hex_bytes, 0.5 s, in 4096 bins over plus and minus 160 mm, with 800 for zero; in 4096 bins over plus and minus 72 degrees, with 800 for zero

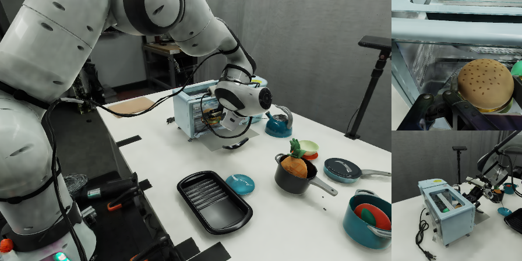R 49 438 908, -47 49 74, 85 1 53, 66. Camera 554, -2 50 87, 100 4 0

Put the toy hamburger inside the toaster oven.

8007B998C80D8047E7B26
